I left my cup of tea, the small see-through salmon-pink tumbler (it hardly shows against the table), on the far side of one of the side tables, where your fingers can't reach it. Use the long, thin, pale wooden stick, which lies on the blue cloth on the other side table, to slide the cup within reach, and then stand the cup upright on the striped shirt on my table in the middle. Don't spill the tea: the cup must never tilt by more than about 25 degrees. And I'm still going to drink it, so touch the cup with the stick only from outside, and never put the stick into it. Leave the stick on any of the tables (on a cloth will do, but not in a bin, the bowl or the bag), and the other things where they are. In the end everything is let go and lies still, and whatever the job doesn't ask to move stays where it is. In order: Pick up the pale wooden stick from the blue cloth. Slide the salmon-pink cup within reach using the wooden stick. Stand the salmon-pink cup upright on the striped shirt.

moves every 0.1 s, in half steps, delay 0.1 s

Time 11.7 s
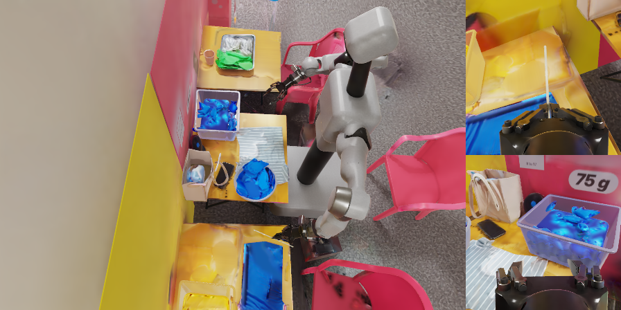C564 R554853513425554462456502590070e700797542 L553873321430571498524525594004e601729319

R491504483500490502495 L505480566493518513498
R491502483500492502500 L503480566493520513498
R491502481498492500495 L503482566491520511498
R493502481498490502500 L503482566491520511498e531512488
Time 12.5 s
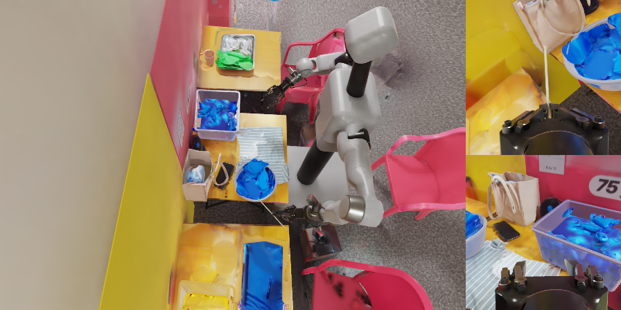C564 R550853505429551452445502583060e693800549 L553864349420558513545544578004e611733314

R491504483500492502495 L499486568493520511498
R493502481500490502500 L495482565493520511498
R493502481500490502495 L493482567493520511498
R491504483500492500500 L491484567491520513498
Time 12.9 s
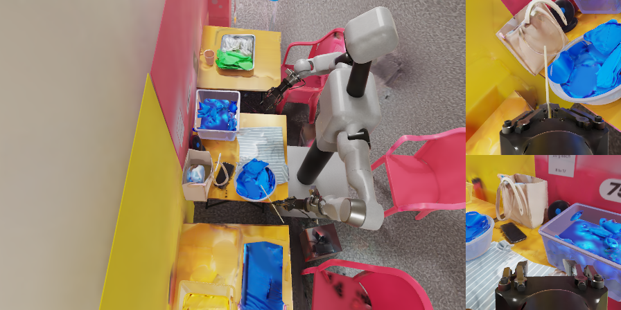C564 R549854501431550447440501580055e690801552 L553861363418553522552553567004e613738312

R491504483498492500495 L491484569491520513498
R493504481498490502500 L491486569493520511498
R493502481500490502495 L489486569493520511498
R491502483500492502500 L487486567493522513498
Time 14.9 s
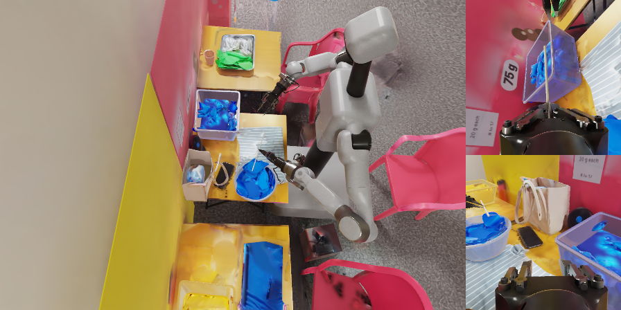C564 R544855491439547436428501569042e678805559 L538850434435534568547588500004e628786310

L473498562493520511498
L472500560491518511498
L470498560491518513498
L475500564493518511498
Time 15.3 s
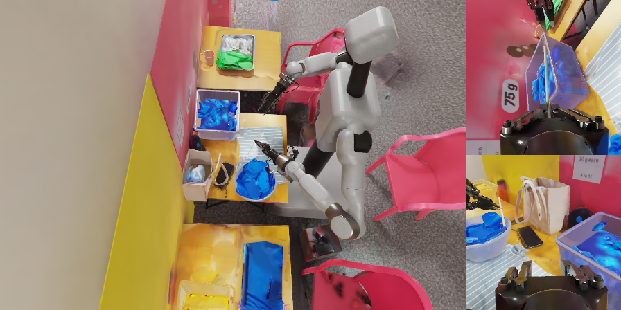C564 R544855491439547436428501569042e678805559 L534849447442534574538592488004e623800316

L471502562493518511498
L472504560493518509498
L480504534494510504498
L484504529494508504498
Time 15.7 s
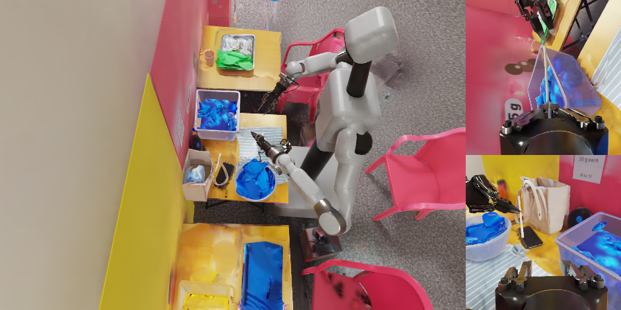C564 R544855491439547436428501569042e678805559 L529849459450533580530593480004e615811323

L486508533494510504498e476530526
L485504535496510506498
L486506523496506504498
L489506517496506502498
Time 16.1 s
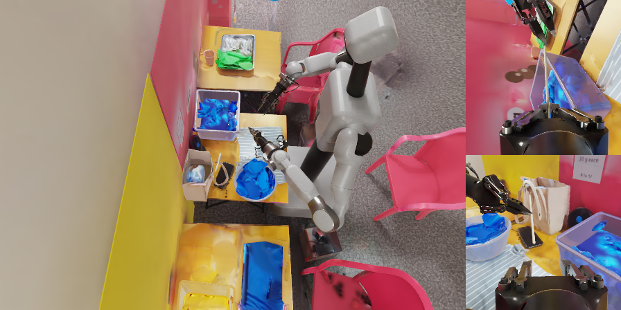C564 R544855491439547436428501569042e678805559 L526849466453534582524594475004e611816328

L493506517496506502498
L491506513
L495508510498504500498
L497508510
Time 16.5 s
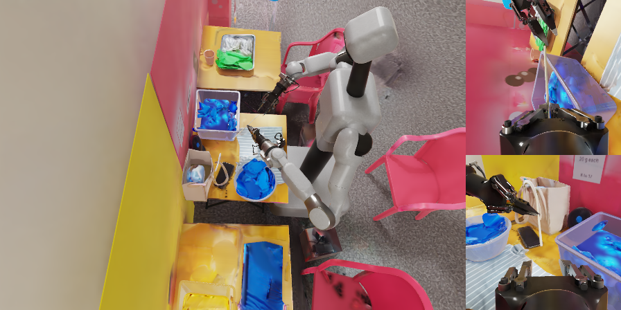C564 R544855491439547436428501569042e678805559 L525849470456534583522594473004e607818330

L495508508496502500498
L497506510496504502498
L497506508
L498508502
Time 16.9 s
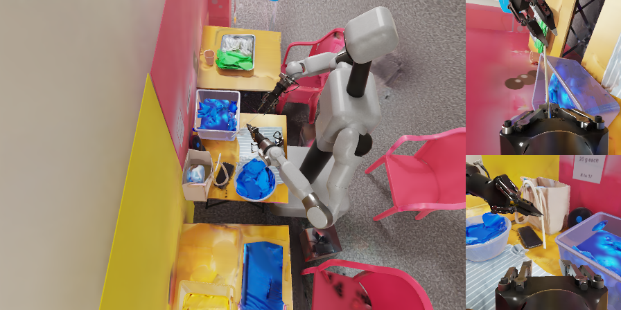C564 R544855491439547436428501569042e678805559 L524849472457534583520594471004e605819332

L500508500
L500506498
L500506498
L502506498
L502506498
L502506500
L500504500
hold
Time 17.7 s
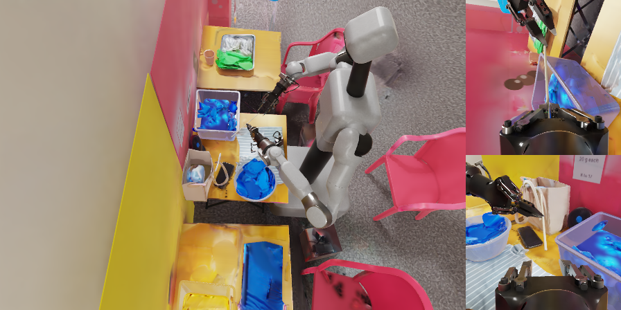C564 R544855491439547436428501569042e678805559 L524850472457535583520594471004e605819332

hold
hold
R489498487500500500492
R478498476500498500492
R483496481500498502495
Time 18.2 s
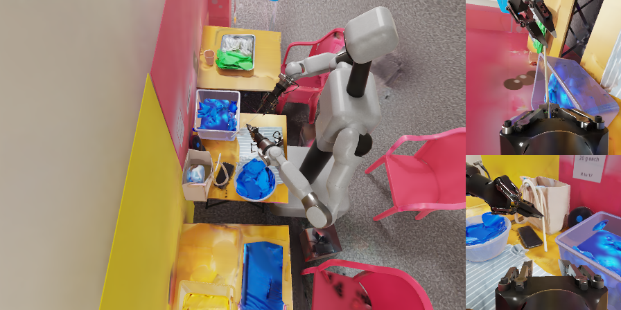C564 R543855490440548436428501569038e676806559 L523850472457535583520594471004e605819332

R485498485500500502492
R485500483500500500493
R483496483500500500495
R487496489
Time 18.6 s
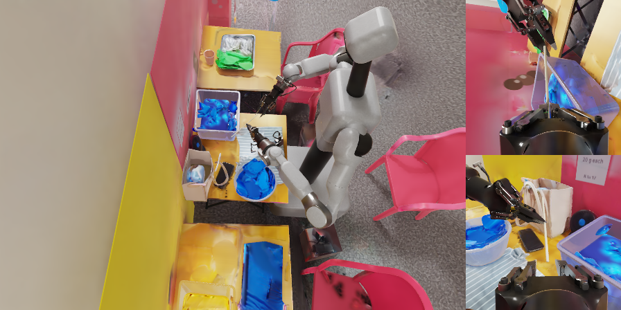C564 R540855486440548436427500568030e672809560 L523850472457535583520594471004e605819332

R489498491500500500494
R491498489500498500494
R491498491500500502495
R491500493
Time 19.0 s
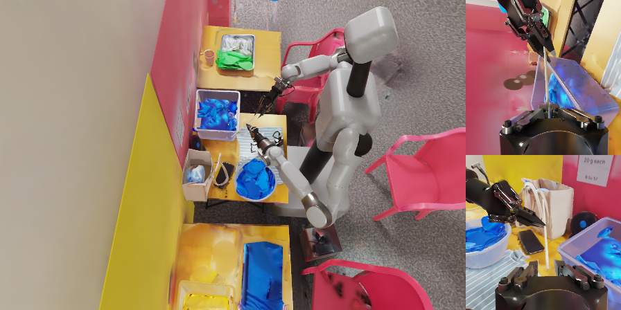C564 R538855484440548436427500568024e669811560 L523850472457535583520594471004e605819332

R491498491
R491498491
R496498494
hold
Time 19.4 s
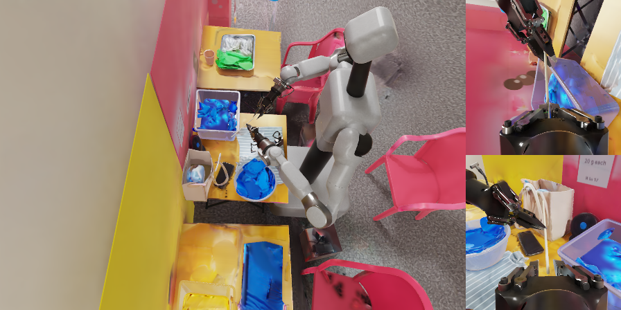C564 R537855482440548436427500568023e668812560 L523850472457535583520594471004e605819332

hold
hold
hold
R498498500500500500478
R498498500500498500478
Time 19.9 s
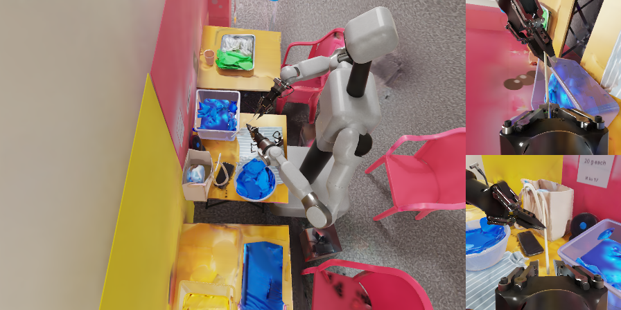C564 R536855482440548436427500568018e668812560 L523850472457535583520594471004e605819332

R500498500498498500488
hold
hold
hold
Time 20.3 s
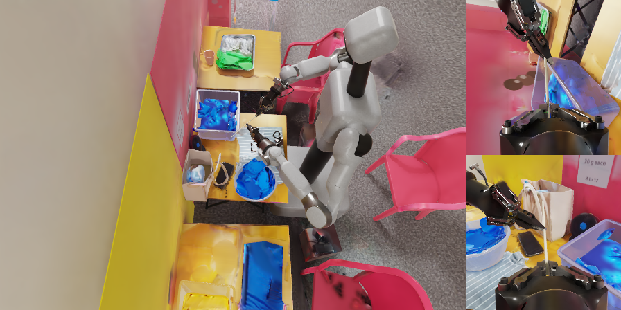C564 R536854483440547435427500568003e667812560 L524850472458535583520594471004e605819332

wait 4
L500500498500500500538
L500500498500500500538
L500500498500500500529
L500500500500500500510
hold
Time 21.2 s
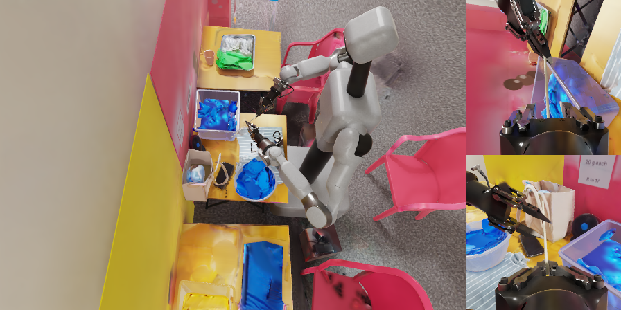C564 R536854482441547435426500568004e667812560 L524850472457535583520594471040e605819332

hold
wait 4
L510492479
L521482456
R492500527506504506498 L522482442
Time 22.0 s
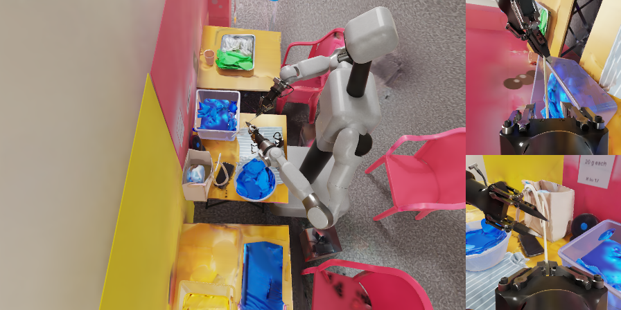C564 R536854482440547435426500568004e668812560 L524849469457535583520593471041e606817330

R486500553511508511498 L516486441
R483498565511510515498 L507494435
R483502569513510515498 L501496434
R483502571513510513498 L499498432
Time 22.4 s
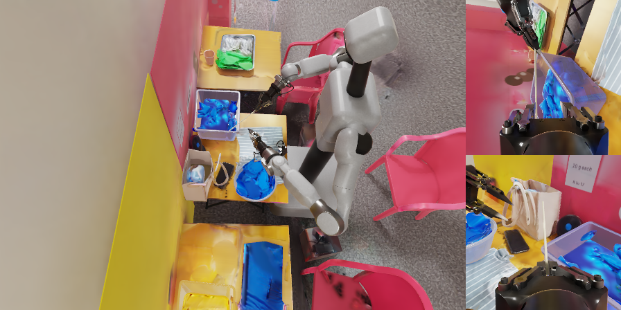C564 R533854493433546442430489571004e671810560 L527846456457535584520594471041e612806321

R483500571511510513498 L499500432
R483500571511510511498 L497504430
R485502571513510511498 L497504430
R485502571513510511498 L497504436
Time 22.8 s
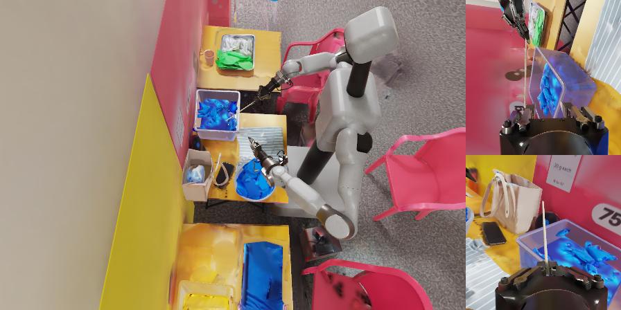C564 R530854507425545451437476574004e675807559 L526846442458535584520594471041e617795314

R485504571513510509498 L498504444
R485502573513510509498 L500504468
R485500573513508509498 L499504488
R485502573513508507498
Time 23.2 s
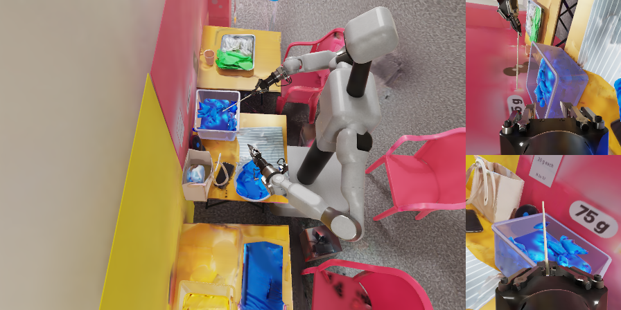C564 R527853521419543460444464574004e677806559 L526846433457535583520593471041e619787311

R485502573513510507498
R485502573515510507498
R487502573515508507498
R487502571512508505498
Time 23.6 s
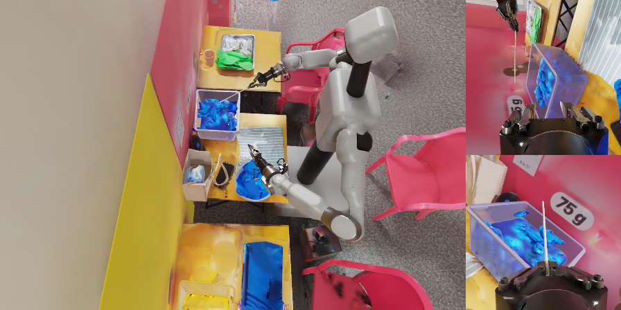C564 R524853536415542469451453573004e677806559 L526846434457535583520594471041e619787311

R487504573512508503498
R485500573514508503498
R484498575514508505498
R485500573514508503498
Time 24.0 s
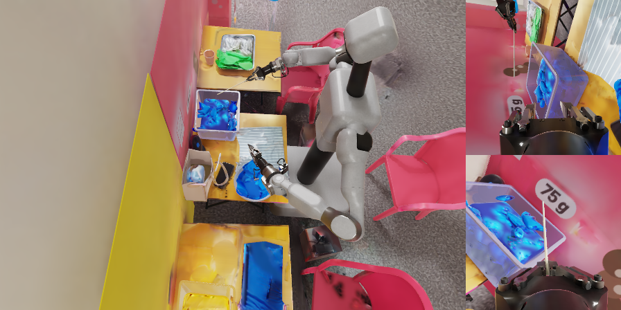C564 R521854550412542478456445571004e676805560 L526846434457535583520594471041e619787311

R487502573514508501498
R485500573514508501498
R487500573514508501498
R487500573514508499498
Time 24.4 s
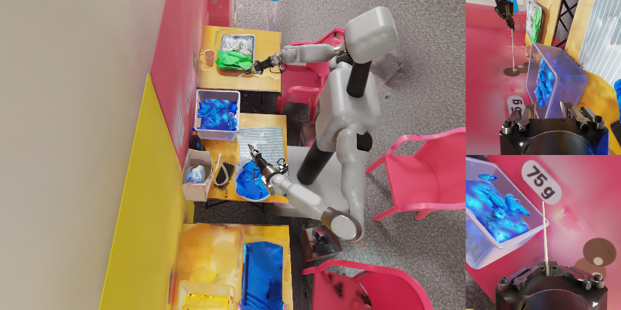C564 R518854565411544488460437567004e674804562 L526846434457535583520594471041e619787311

R487500573514506499498
R488500575514508497498
R488502575514508497498
R488500575514508497498
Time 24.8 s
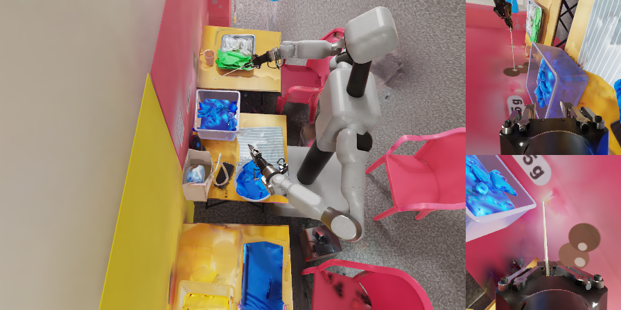C564 R516854579411546497462431562004e670802566 L526846434457535583520594471041e619787311

R490502575514508495498
R491504573514508493498
R489504573514508493498
R491506571514508493498
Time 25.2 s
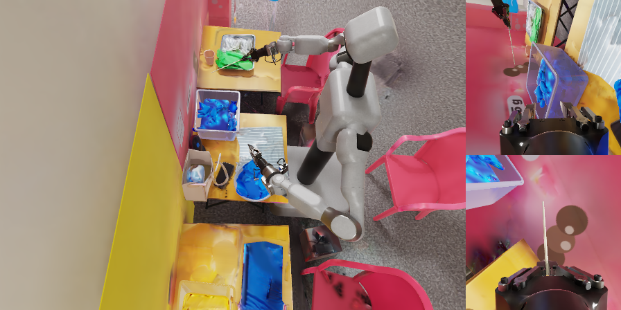C564 R514854594413549506463426556004e666799569 L526846434457535583520594471041e619787311

R491506573514508493498
R491506573513508491498
R492504575515508491498
R493506573515508489498
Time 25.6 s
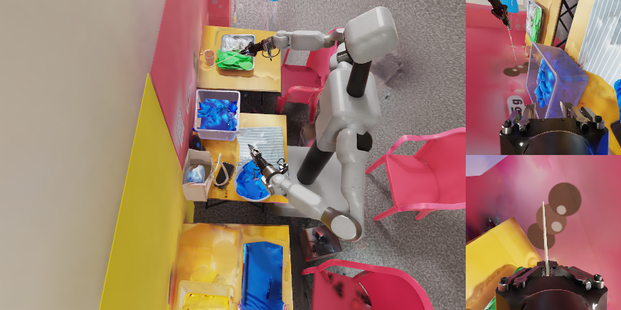C564 R512855609416553516461423550004e660795573 L526846434457535583520594471041e619787311

R493508573513510489498
R493506573513510489498
R493506573515508487498
R494504575515508485498
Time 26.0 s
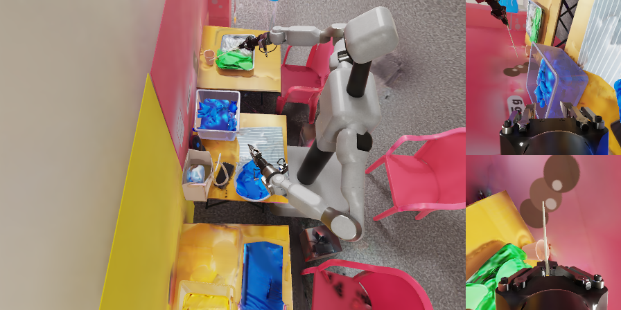C564 R510856623422557527458421545004e653791577 L526846434457535583520594471041e619787311

R496504575513510487498
R496506575513510487498
R496508575515510485498
R494502577515510483498
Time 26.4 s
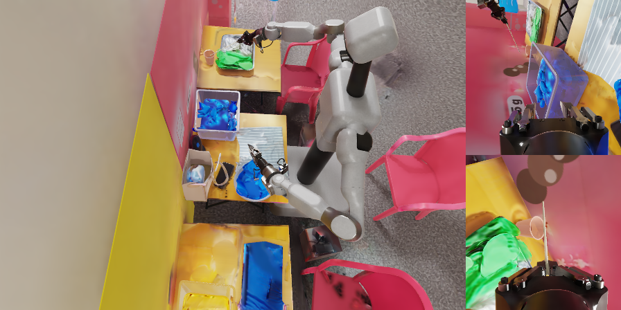C564 R509857638430561538452421539004e644788579 L526846434457535583520594471041e619787311

R495502571513510485498
R495502544508508493498
R499508534505506492498
R499508538507506489498
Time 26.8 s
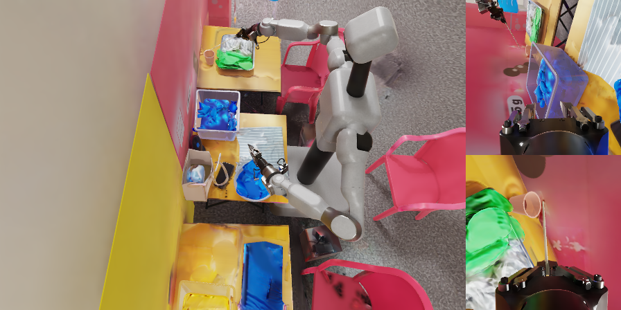C564 R508857650439563547447423535004e636790579 L526846434457535583520594471041e619787311

R497502538507508491498
R498506528504506494498
R498506520502504494498
R499506518504502494498
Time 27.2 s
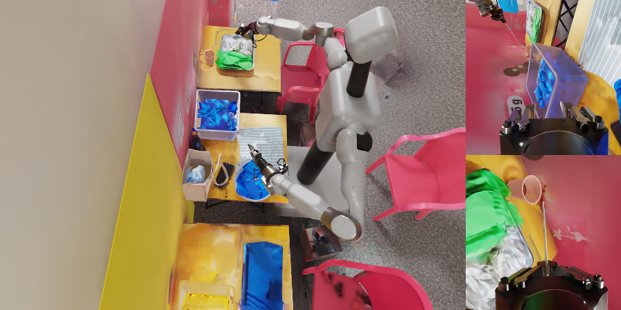C564 R508857657445564553444424533004e630792578 L526846434457535583520594471041e619787311

R497506514
R499508510502502498498
R501506512502504496498
R499506508
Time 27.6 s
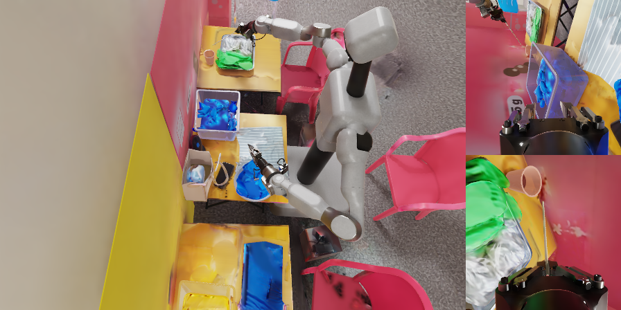C564 R508857660447564555442425532004e627793578 L526846434457535583520594471041e619787311

R499504510502502498498
R499506508
R498506502
R500504500
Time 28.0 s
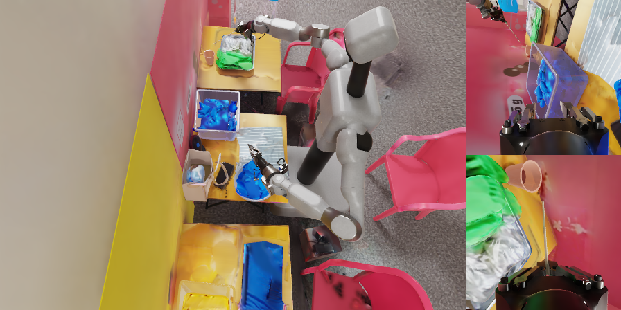C564 R507858663449564557441425531004e625794577 L526846434457535583520594471041e619787311

R500506498
R500506498
R500504498
R498504496
R498504496
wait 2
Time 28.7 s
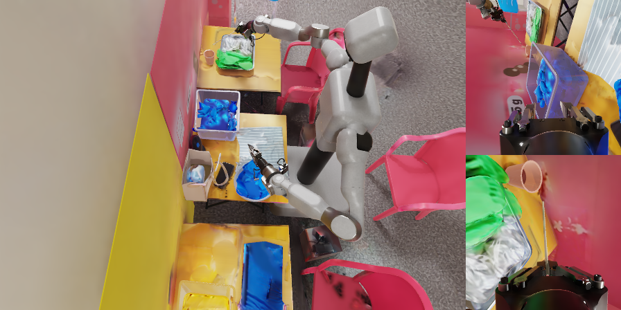C564 R507858662449565556441426532004e624794577 L526846434457535583520594471041e619787311

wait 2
R490524505500498498498
R482548507500496500498
R479564510498496502498
R483564515498496500498
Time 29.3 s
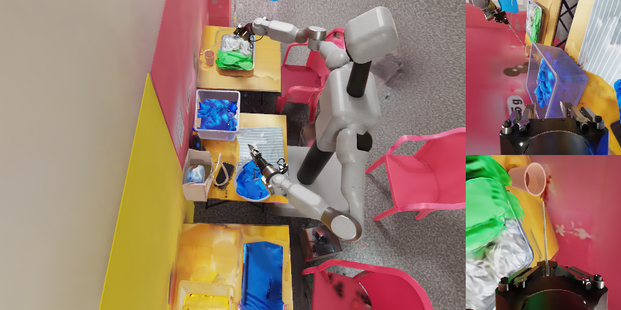C564 R504864663447565555440426530004e620798575 L526846434457535583520594471041e619787311

R483560515500496502498
R483560513500496502498
R486556505498496500498
R490546499498498500498
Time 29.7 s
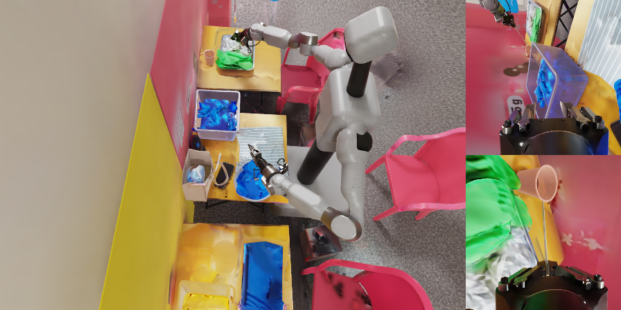C564 R499877664443564552440425527004e610802570 L526846434457535583520594471041e619787311

R493536492500496502498
R491534485500494502498
R495520480500490500498
R494506474500488500498
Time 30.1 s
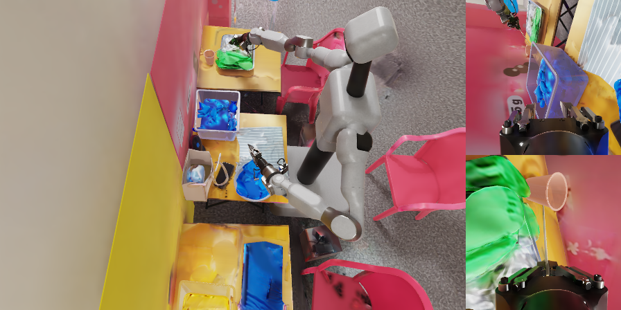C564 R497884661441564549439425525004e604804567 L526846434457535583520594471041e619787311

R492496473500482500498
R485496465500476500498
R489496467500474502498
R493500466500474500498
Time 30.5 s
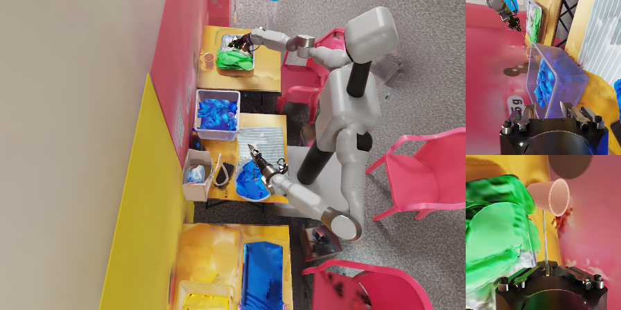C564 R494884654434564539436425516004e607804568 L526846434457535583520594471041e619787311

R498502470502476500498
R498500470500476502498
R504506470500476502498
R506504473500476504498
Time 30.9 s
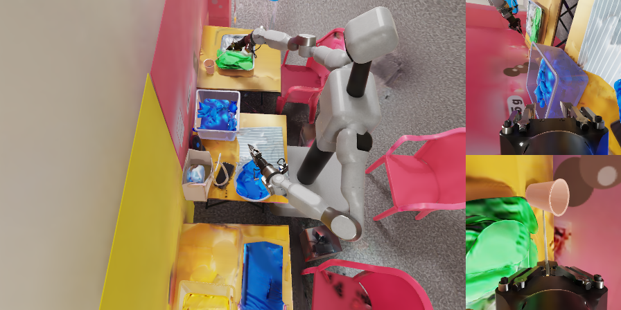C564 R492885646427563526435424503004e608803569 L526846434457535583520594471041e619787311

R508506473498478502498
R509504481498482502498
R503502486500486502498
R505504488500490500498
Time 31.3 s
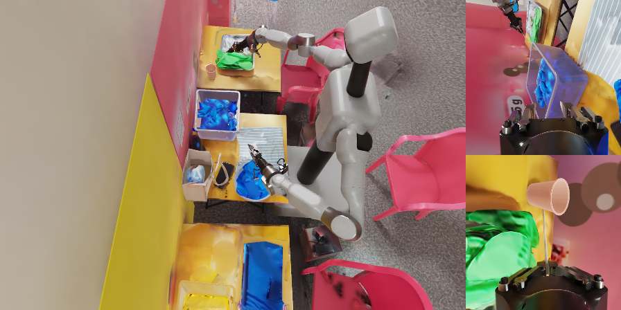C564 R493886640423562513437423494004e607803569 L526846434457535583520594471041e619787311

R505502488498492502498
R505500490498494502498
R505502492500496500498
R503502490500494500498
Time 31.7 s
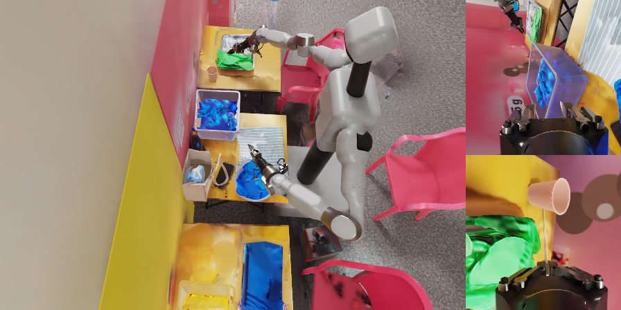C564 R494886637422561508438422491004e607802569 L526846434457535583520594471041e619787311

R503500490500494502498
R504500494
R504500496
R500494502
